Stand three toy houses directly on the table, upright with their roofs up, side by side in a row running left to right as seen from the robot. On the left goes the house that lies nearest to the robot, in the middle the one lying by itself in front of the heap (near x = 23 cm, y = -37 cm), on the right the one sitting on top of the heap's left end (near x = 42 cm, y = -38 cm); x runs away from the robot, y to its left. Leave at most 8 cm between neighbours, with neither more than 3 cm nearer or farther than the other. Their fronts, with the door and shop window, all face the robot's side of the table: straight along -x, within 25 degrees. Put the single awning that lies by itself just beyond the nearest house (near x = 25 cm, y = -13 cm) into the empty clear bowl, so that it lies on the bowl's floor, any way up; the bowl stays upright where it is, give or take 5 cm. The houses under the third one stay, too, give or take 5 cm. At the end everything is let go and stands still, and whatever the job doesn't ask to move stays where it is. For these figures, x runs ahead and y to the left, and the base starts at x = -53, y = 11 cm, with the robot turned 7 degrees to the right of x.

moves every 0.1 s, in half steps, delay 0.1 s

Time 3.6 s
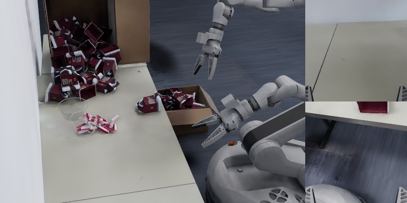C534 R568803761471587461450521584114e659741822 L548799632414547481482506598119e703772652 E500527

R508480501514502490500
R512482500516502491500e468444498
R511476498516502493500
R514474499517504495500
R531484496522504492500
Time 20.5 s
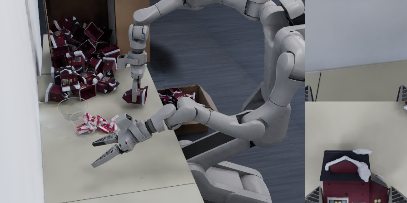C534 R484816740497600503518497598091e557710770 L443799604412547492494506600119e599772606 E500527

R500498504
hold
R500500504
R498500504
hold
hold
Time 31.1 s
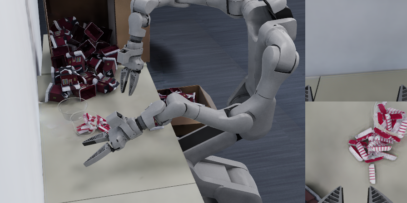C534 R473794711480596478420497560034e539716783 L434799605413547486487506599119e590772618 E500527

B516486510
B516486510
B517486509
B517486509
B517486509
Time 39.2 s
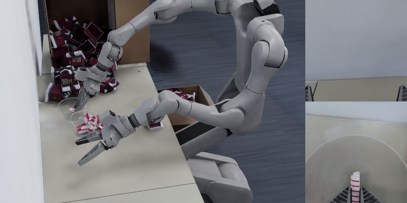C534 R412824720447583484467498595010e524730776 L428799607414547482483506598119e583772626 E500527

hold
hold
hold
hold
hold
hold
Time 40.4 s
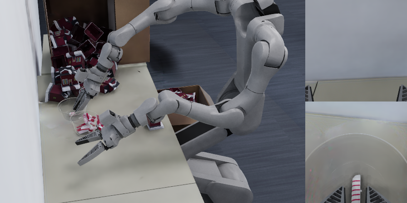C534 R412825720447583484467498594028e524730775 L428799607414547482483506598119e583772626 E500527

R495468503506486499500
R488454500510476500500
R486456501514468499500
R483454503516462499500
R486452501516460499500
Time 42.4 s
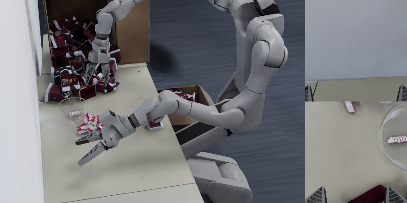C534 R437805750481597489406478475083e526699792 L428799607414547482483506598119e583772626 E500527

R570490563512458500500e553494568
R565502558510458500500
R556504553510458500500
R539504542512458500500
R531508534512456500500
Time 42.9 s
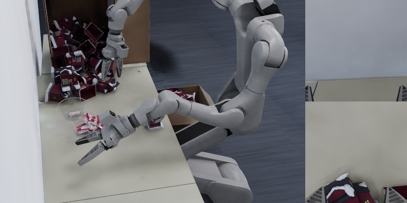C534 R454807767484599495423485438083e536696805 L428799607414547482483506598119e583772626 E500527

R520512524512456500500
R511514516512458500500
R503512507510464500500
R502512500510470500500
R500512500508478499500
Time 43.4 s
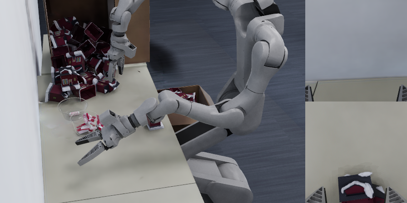C534 R458810773485599502450494413083e537696805 L428799607414547482483506598119e583772626 E500527

R501510496504482501500
R499506496502490500500e500508500
R501502494
R502502498
hold
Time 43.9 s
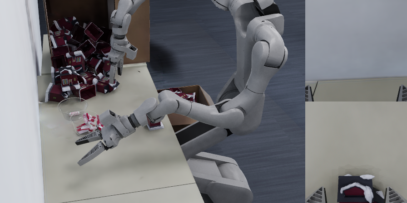C534 R458812773485599504460498408083e535697804 L428799607414547482483506598119e583772626 E500527

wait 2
R494510501
R487522504500502500500
R487528502
R492530499
R494530497
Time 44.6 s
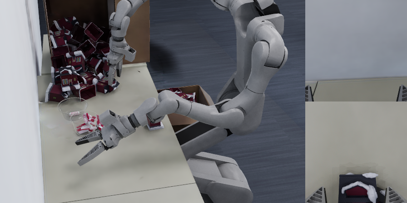C534 R456816775485599504459498409083e534699803 L428799607414547482483506598119e583772626 E500527

R494532497
R496532497
R496530497
R497518495
R497506495
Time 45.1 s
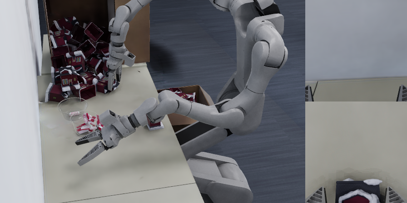C534 R455823775486599504459498409083e532702801 L428799607414547482483506598119e583772626 E500527

R495500495498500502462
R495500495498500502462
R496500497500500502479
R496500497500500502479
R498500498498500500479
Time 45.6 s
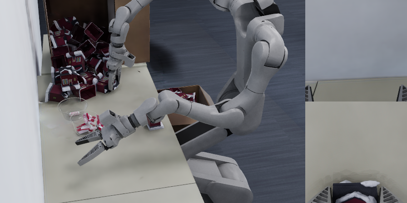C534 R455824775485599504459498409066e532702801 L428799607414547482483506598119e583772626 E500527

R499484496
R501470492
R504454489
R504446491
R501450492
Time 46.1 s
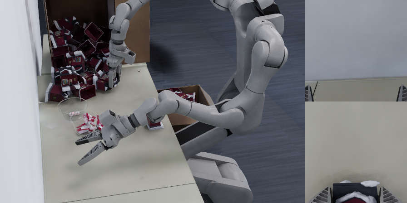C534 R456818774485599504459497409066e533700802 L428799607414547482483506598119e583772626 E500527

R501456492
R503474496
R500490498
hold
hold
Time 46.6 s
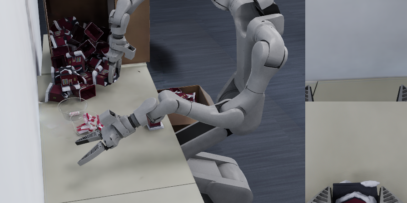C534 R456812773485599503459497409066e534697803 L428799607414547482483506598119e583772626 E500527

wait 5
R501494496494506501505
R502488490486512501500
R508480467473514501500
R512474445465514500500
R516468422458512499500
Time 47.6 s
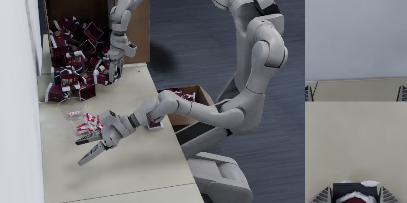C534 R458809768486599492452486413066e538698807 L428799607414547482483506598119e583772626 E500527

R518466410454512498500
R522472412454512496500
R520478420454512494500
R521486431454512494500
R518490442454514494500
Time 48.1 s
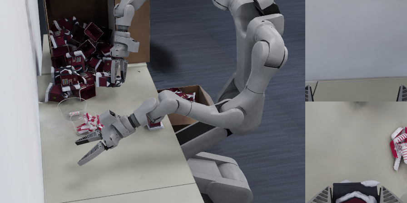C534 R463801747486588454443455431066e545702812 L428799607414547482483506598119e583772626 E500527

R517494450454516494500
R516496458456518494500
R517500464458518495500
R516500468456520494500
R517502475456520494500
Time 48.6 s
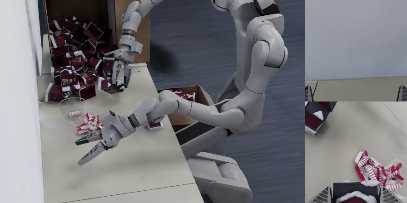C534 R466798734480563425433436463066e550711815 L428799607414547482483506598119e583772626 E500527

R518506479458520495500
R517508483459522493500
R517510485459522493500
R519512487460522495500
R523514488460524495500
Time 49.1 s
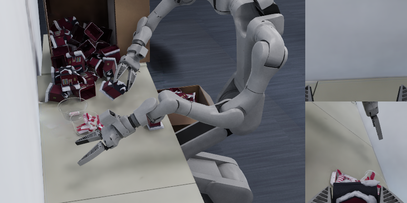C534 R467796729465532412427431504066e554722816 L428799607414547482483506598119e583772626 E500527

R526518490463524493500
R528520493463522493500
R525520494462524495500
R530524493461526493500
R533524496463526491500
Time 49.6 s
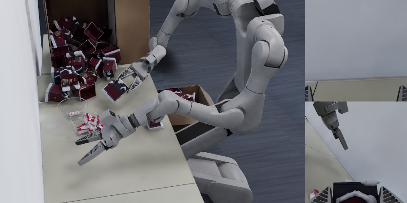C534 R469795728445500417433441545066e558736813 L428799607414547482483506598119e583772626 E500527

R535526496465524492500
R531522497469524492500e550568483
R531522499471524491500e557562486
R542536505474524487500
R540530501474524487500
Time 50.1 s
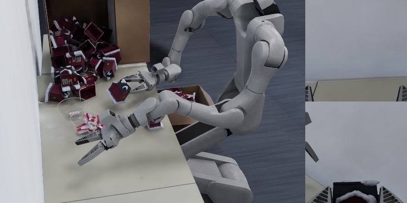C534 R474797729427480435445462574066e568752808 L428799607414547482483506598119e583772626 E500527

R537520498474526485500
R548530503473528481500
R557534502476532473500e604532500
R567540500477532468500
R575540491484524463500
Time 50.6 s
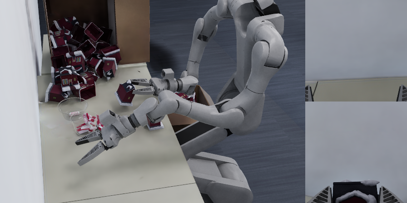C534 R481798729410478462464488593066e585761806 L428799607414547482482506598119e583772626 E500527

R571538490491520458500
R563528491499514461500
R557526490504508466500e547466531
R542524491507504473500
R536526490506500479500
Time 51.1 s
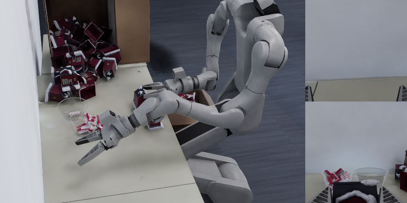C534 R494804726403506476476502597066e601757812 L428799607414547482482506598119e583772626 E500527

R521518496504500489500e528492505
R513516498503500494500e535502496
R516520499501500494500
R510512500
R502504500
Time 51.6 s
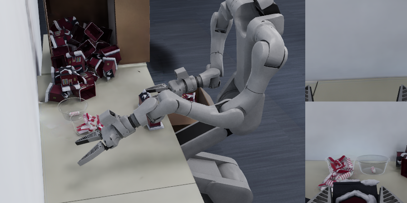C534 R498807725404514476476501597066e605755813 L428799606414547482482506598119e583772626 E500527

hold
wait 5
R500500500500500500518
R502500500500500500518
R502500500500500500511
Re532502493
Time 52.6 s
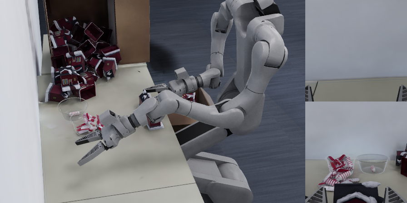C534 R498808725404515476476501597082e606755813 L428799606414547482482506598119e583772626 E500527

R504484503e539494499
R522484502
R486448498498494500500
R458428498498492500500
R420428494499492494496e467466527
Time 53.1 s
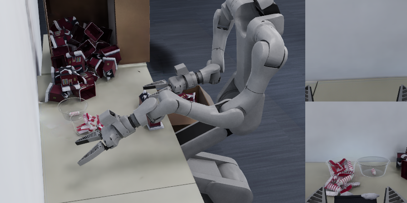C534 R497801725405516475475503597082e607751815 L428799607414547482483506598119e583772626 E500527

R390434489500490490500e456474519
R398470492504492480500
R389482498508496479500
R377484508510496479500e431508490
R371492518510498477500e429522477
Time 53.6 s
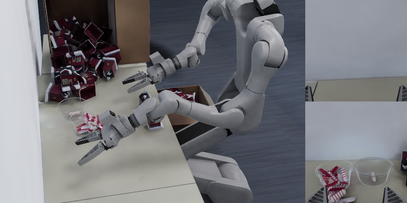C534 R470794725410533472472506596079e592746819 L428799607414547482483506598119e583772626 E500527

R382516536512502470500
R373502548512502470500
R373488565511502472500
R377484575509502471500e389502452
R387474585505500472500e391490452
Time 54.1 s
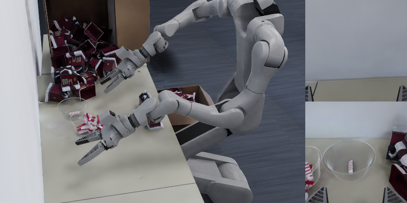C534 R443802738425563478475503597079e569747812 L428799607414547482483506598119e583772626 E500527

R399468588503500474500
R409458589498500475500
R413442586496502479500
R421436579493502484500
R432440561490502486500
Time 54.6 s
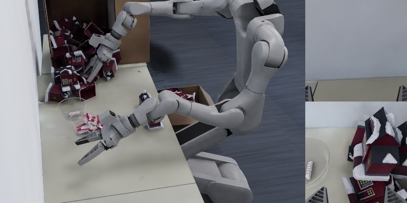C534 R422800761444581480475507597079e544739800 L428799607414547482483506598119e583772626 E500527

R447452537492502488500
R457460515492500490500
R470474497493500495500
R476478488494500497500
R490492486
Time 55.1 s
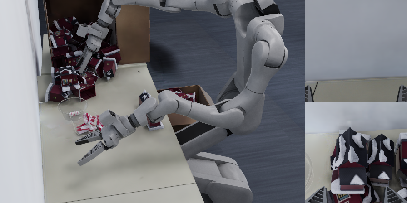C534 R413795771453586478477512597079e529727791 L428799607414547482483506598119e583772626 E500527

R492486486e496488499
R496490489
R490486498
R493490495
R497492493
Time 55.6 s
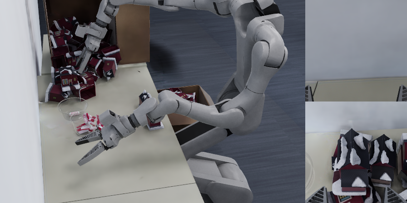C534 R412794770454586478476512596079e527724789 L428799607414547482483506598119e583772626 E500527

R499498494
R501500494
hold
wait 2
R494510497
R489518494
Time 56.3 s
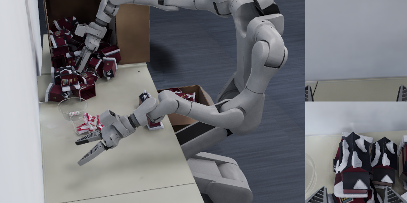C534 R411794769454585477476514596079e527725789 L428799607414547482483506598119e583772626 E500527

R485522493
R481518491499500504500
R479516490e496504487
R485522493
R484516489
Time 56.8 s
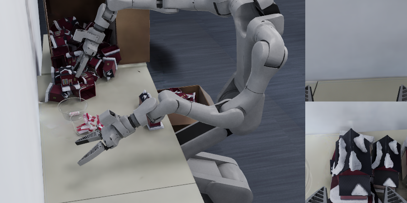C534 R408801768453585477476513596079e526726785 L428799607414547482483506598119e583772626 E500527

R479514490
R487506494
R492496497
R496494499500500502460
R496494501500500502460
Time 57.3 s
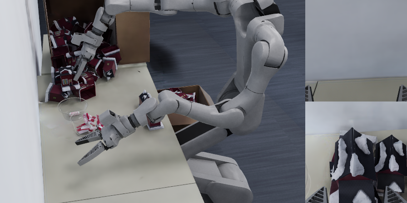C534 R406804766453585476476514596068e524726781 L428799607414547482483506598119e583772626 E500527

R497496504500500502473
R497498504500500500483
R500500500500500500483
R498498498500500500483
R502484498
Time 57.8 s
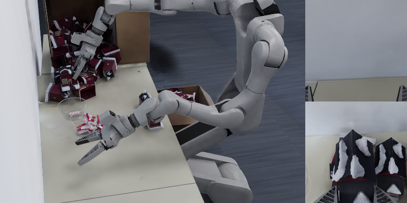C534 R405803766452585476476514596048e524726781 L428799607414547482483506598119e583772626 E500527

R507470497
R507452495
R507448497
R506452499
R506456499
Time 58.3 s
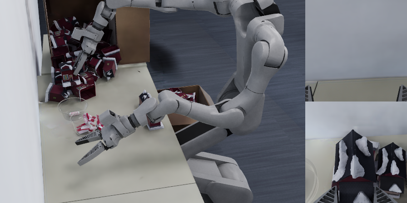C534 R407795765453585476476514596048e525724784 L428799607414547482483506598119e583772626 E500527

R502474500
R500488502
R500496500
hold
hold
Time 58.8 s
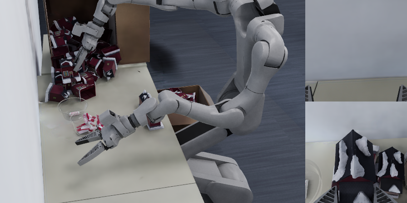C534 R408791765452585476476514596048e525722786 L428799607414547482483506598119e583772626 E500527

hold
hold
R502494500500494500505
R506490499502486500500
R522472502506478499500
R540460501509472496500
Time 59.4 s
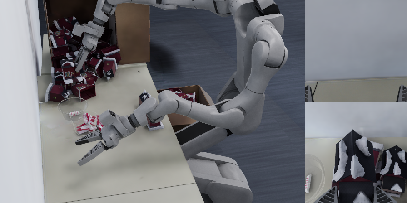C534 R410790764455586474469513594048e525721787 L428799607414547482483506598119e583772626 E500527

R570450508514468490500
R591444514519464487500
R595456523517462487500
R590468530512460488500
R580488533507458493500
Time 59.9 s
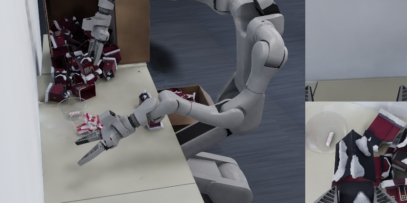C534 R432783767476593474442507581048e529712797 L428799607414547482483506598119e583772626 E500527

R570502529503456496500
R566524526500454500500
R561532521497454504500
R562544515495456505500
R567554512493456505500e548510537
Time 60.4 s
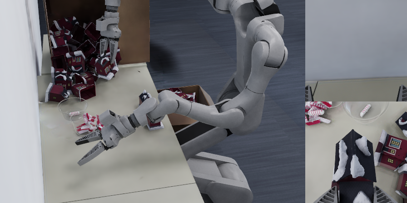C534 R449787772488594468415507552048e540711808 L428799607414547482483506598119e583772626 E500527

R568558504491454504500e545512530
R556538492488456508500
R563548487488456508500
R573560487489456506500
R577560479487456506500
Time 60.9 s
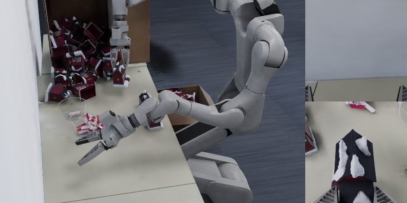C534 R465799771497590456401503514048e550715815 L428799607414547482483506598119e583772626 E500527

R580560476487456504500
R574556473487462502500
R568552472489468502500
R553544475492476501500
R540538481494482501500
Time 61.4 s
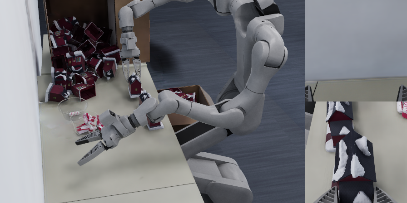C534 R481812764509584447402498481048e553720816 L428799607414547482483506598119e583772626 E500527

R524530488496490499500e493498495
R516524493e492494497
R487496492
R496500497
hold
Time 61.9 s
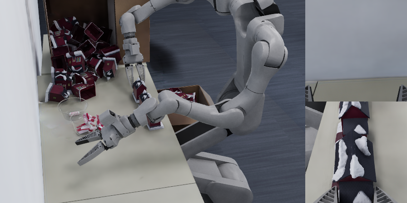C534 R486817762512583445403498476048e552721815 L427799607414547482483506598119e583772626 E500527

hold
R500502500500498502530
R500500500500498502530
R502500502502498500518
hold
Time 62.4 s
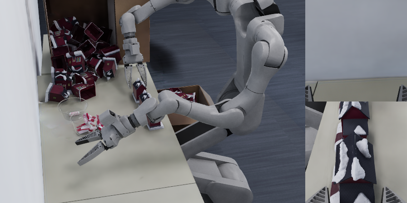C534 R486817762512583445403497475075e552721815 L427799607414547482483506598119e583772626 E500527

R499490508
R499480516
R494462523e501474506
R489446527502500502500e503468509
R474416522507500507500
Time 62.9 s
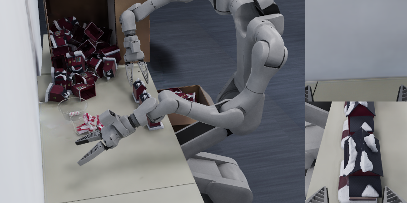C534 R487814766514584447403499474076e553718816 L427799607414547482483506598119e583772626 E500527

R482410523513500506500
R486422520511500506500
R487436514507502505500
R494466509
R497486504
